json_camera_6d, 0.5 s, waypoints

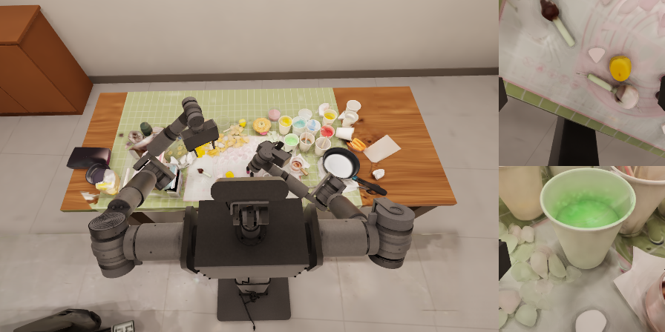R 176 -96 1347, 51 -33 79, 80 52 -30, 79. L -204 -71 1215, 4 51 86, 88 -43 21, 79. Camera 1255, -2 -47 -88
{"right": {"position": [0.176, -0.096, 1.347], "rotation": [0.318, -0.787, -0.529, 0.797, 0.524, -0.300], "gripper": 0.079}, "left": {"position": [-0.204, -0.071, 1.215], "rotation": [-0.477, -0.743, 0.470, 0.878, -0.428, 0.214], "gripper": 0.079}}

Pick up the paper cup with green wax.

{"right": {"position": [0.212, -0.120, 1.402], "rotation": [0.310, -0.784, -0.539, 0.798, 0.522, -0.300], "gripper": 0.080}, "left": {"position": [-0.200, -0.060, 1.222], "rotation": [-0.407, -0.306, 0.861, 0.852, -0.466, 0.238], "gripper": 0.080}}
